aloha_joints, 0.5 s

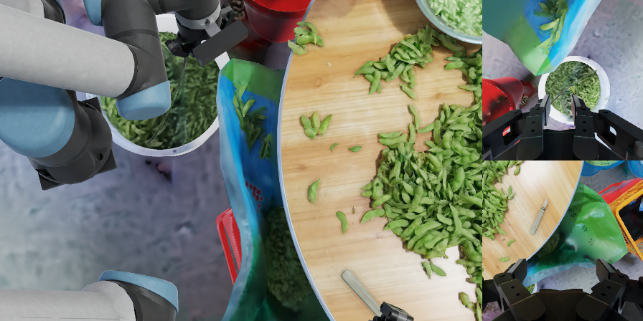R joints -203 -117 115 -89 -90 17, 331 -227 309, 0 -1 -100, -65 -76 0, 85. L joints -186 -95 153 -147 -90 66, 281 335 11, -1 0 -100, -95 -30 1, 27. Camera 223 -82 1061, 6 18 -98, 95 -30 0
[-3.249, -1.662, 2.670, -2.566, -1.571, 1.160, 0.32, -3.548, -2.038, 2.015, -1.553, -1.572, 0.296, 1.00]

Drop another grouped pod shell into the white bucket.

[-3.509, -1.575, 2.420, -2.412, -1.575, 1.238, 0.32, -3.548, -2.038, 2.015, -1.553, -1.572, 0.296, 1.00]
